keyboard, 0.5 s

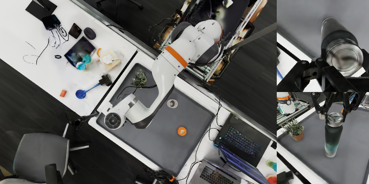R -105 912 -88, 0 100 0, 12 0 -99, 58. Camera 1169, 0 100 6, 100 0 0

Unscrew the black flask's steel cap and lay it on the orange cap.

> f6 q41 x18
